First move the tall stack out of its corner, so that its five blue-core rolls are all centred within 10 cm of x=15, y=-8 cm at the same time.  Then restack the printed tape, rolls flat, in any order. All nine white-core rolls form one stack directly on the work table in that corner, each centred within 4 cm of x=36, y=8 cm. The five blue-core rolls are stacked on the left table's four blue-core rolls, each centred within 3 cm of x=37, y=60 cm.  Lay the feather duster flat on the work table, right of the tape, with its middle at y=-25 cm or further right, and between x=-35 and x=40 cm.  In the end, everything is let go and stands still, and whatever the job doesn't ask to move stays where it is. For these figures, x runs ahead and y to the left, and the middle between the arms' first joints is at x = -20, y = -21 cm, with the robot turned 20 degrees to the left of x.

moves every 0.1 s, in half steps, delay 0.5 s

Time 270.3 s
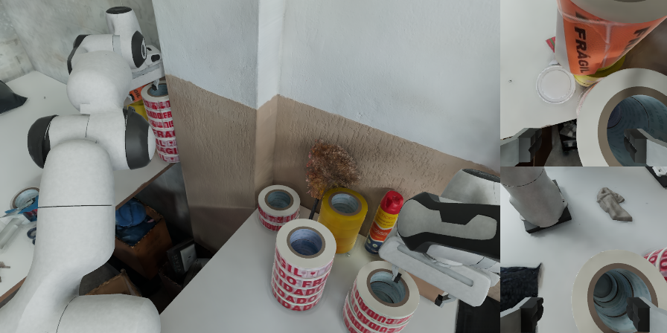C541 R591666338483596476420501560077e582549252 L409641502498598518576489564076e427593374

L502506508504500502460
L501504506504500502460
L501504506504500502467
L501504506504500502467
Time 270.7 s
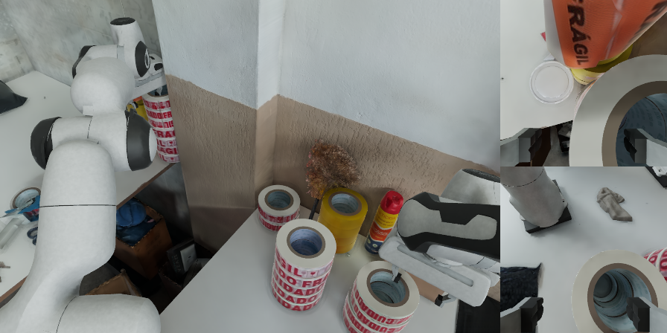C541 R591666338483596476420501560077e582549252 L410646503499598518576489564062e427595375

L501504506504500502467
L500482504
L500460500
L488452484
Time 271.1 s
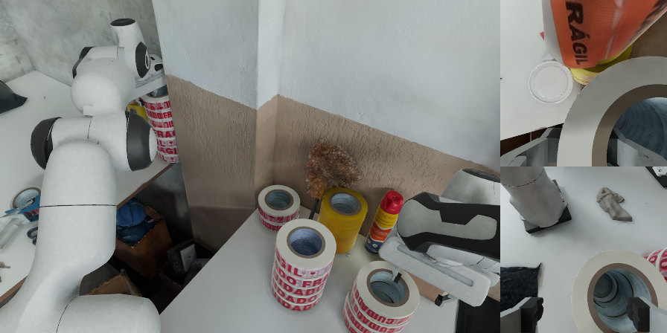C541 R591666338483596476420501560077e582549252 L410646503499598518576489564034e427595375

L474444469
L446442435499500506490
L424444403
L408448366496504505490
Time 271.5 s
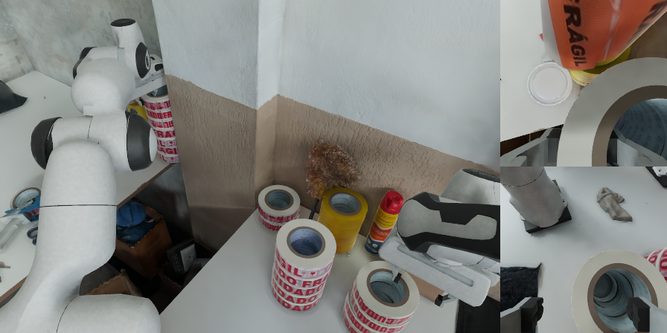C541 R591666338483596476420501560077e582549252 L410646503499598519576488564034e427594374

L402452337494504506490
L438466322493506504490
L478478316494506506490
L547500325494506506490
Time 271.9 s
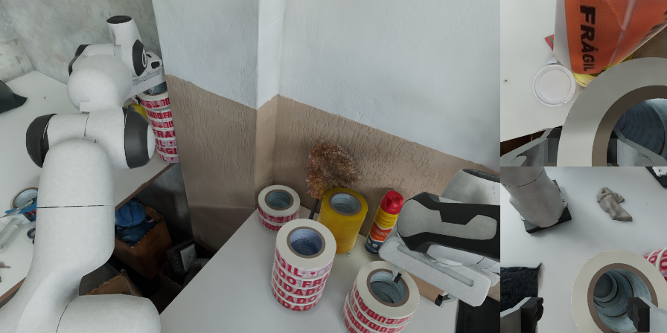C541 R591666338483596476420501560077e582549252 L405643500497598520575489565034e427588370

L601514337496508505490
L640526350496506505490
L655530360497504507490
L655530367500504507490
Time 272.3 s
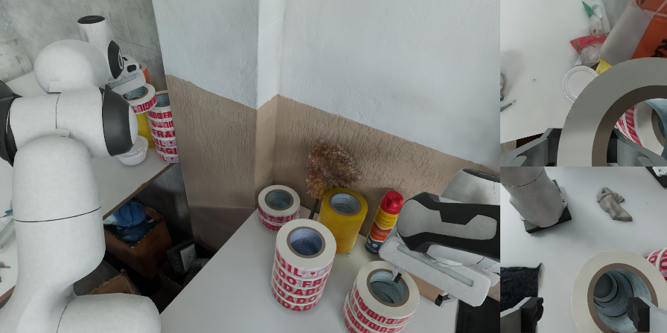C541 R591666338483596476420501560077e582549252 L391640481495598517574492567034e426573358

L649528373500502507490
L643528377501502506490
L638526380501502506490
L635526384
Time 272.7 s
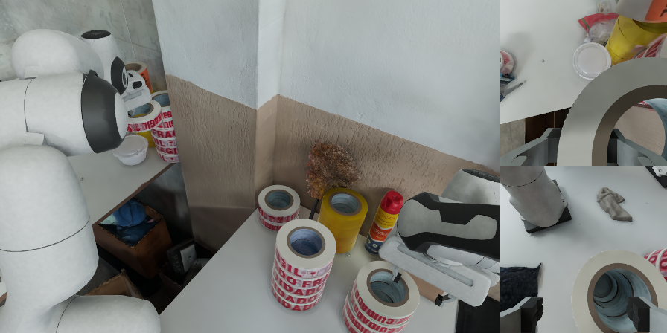C541 R591666338483596476420501560077e582549252 L407646462494599514576495565034e430560343

L633526385
L633526388
L632528390
L632528393
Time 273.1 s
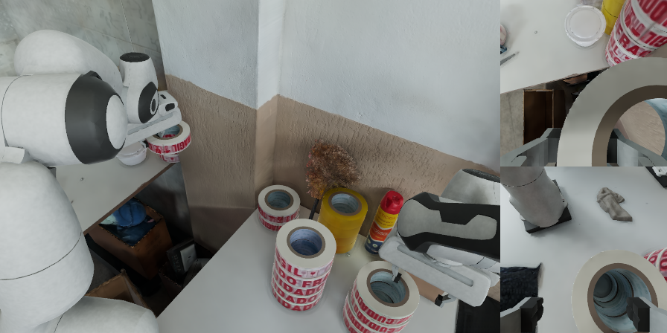C541 R591666338483596476420501560077e582549252 L434655444492599512576498565034e435554331

L631528396505502504490
L630530399505502504490
L631530400505502504490
L634532413505502504490
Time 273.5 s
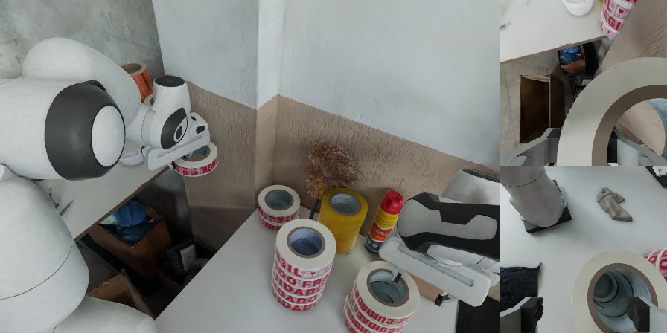C541 R591666338483596476420501560077e582549252 L453662430492599511576499565034e438552325

L636534423505500504490
L630534471
L626536514
L613534569
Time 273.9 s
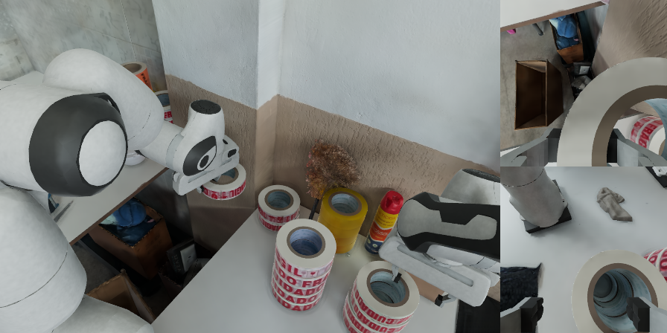C541 R591666338483596476420501560077e582549252 L477671412491599511576500565034e442551322

L606532611
L595538632
L589544638
L569552612500502507490
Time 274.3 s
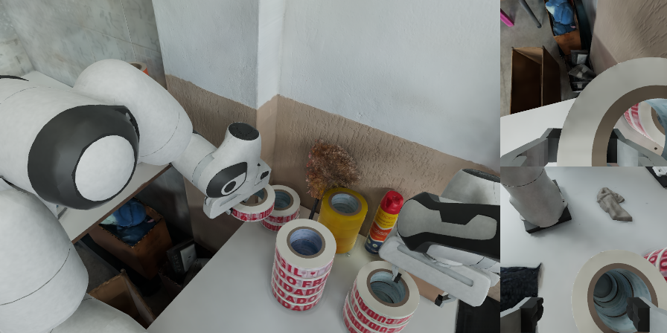C541 R591666338483596476420501560077e582549252 L495676403490599511576500565034e447553324

L552558588500502507490
L532548560501502509490
L521536541502502508490
L512512530504502507490
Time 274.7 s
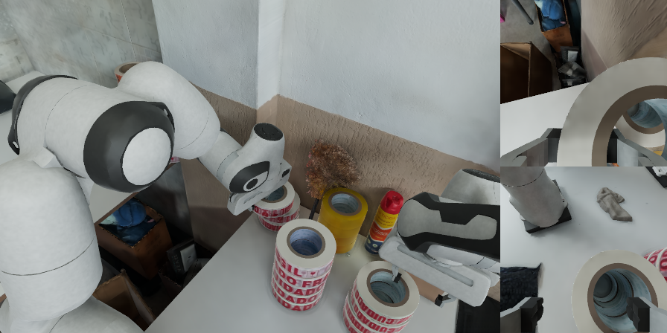C541 R591666338483596476420501560077e582549252 L508681415493599513576497565034e454559336

L510496527504502507490
L507484524505502504490
L506482522505502504490
L505482520505502504490
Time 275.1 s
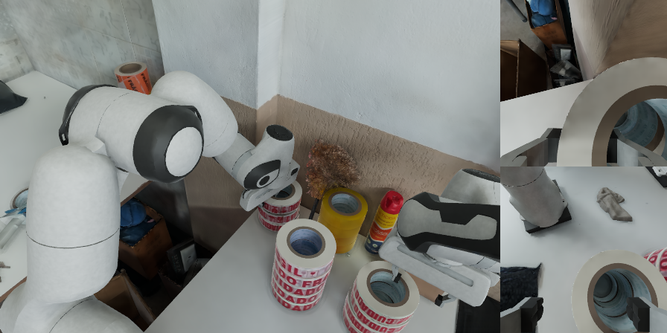C541 R591666338483596476420501560077e582549252 L514691423492599511576499565034e459567346

L504484518505502504490
L503486517503500505490
L502490511
L500496504
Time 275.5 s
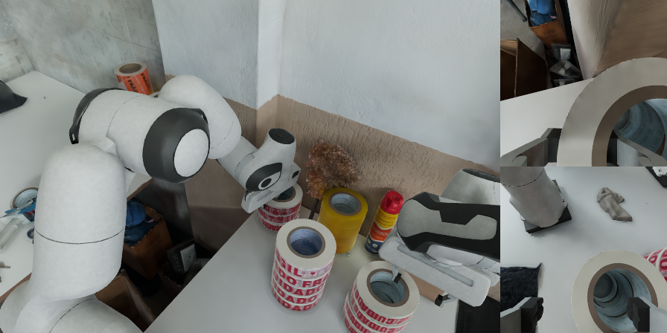C541 R591666338483596476420501560077e582549252 L514693424491599511576500565034e461569348

hold
hold
L499504498
hold
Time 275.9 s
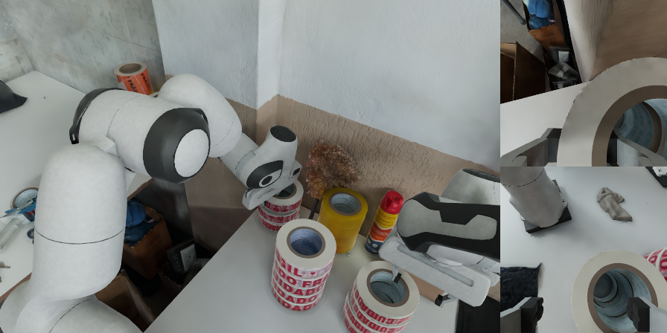C541 R591666338483596476420501560077e582549252 L515691427490599513577499564034e461569348

hold
hold
hold
hold
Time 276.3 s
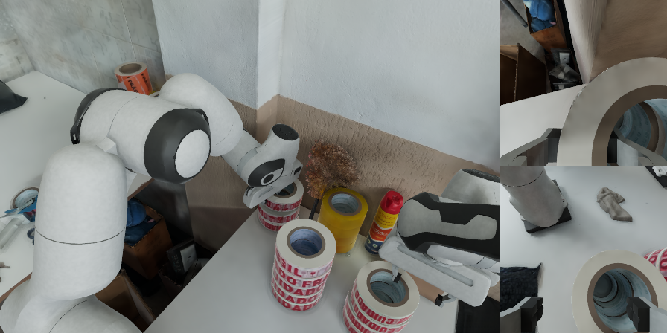C541 R591666338483596476420501560077e582549252 L515691427489599513576500564034e461569348

L499510503
L498520504
L498526504
L500530504
L504522502502500499540
L507514503502502496540
L506508501502502496540
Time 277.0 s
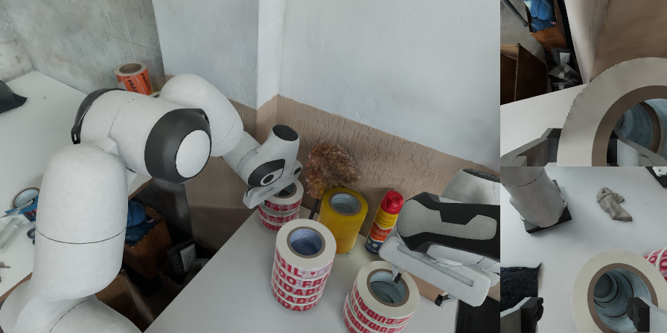C541 R591666338483596476420501560077e582549252 L515692427489599512576501565034e461570349

L503510501502502496523
L501512497501502497505
L501514497
L498514497
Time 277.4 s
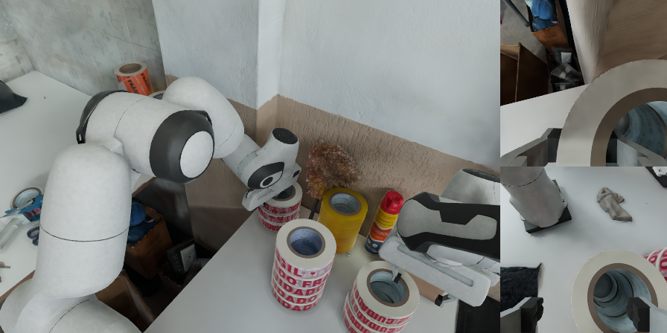C541 R591666338483596476420501560077e582549252 L514694427488599512576502565055e462571350

L498512497
L497484495
L497454495
L494418494
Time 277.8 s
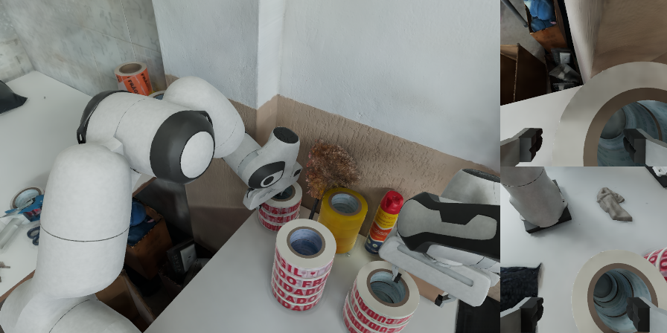C541 R591666338483596476420501560077e582549252 L515694428488599513576501565075e462571350

L491388489
L464394461
L440410433
L404432397493500500500
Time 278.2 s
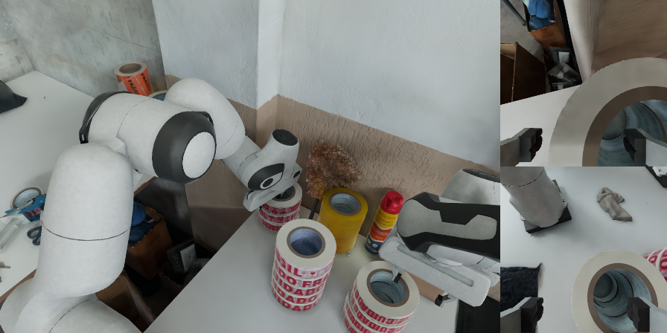C541 R591666338483596476420501560077e582549252 L515694428489599513576499564075e462570349

L375446373493500500500
L350444386495500496500
L336436406497500495500
L331426458499502494500
